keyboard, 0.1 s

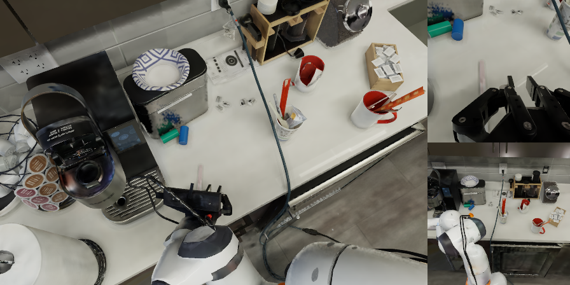R 0 810 238, 25 61 75, 97 -19 -17, 26. Camera 902, 0 90 43, 100 0 0

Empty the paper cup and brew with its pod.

> d8 r5 w11 e1 l2 x1
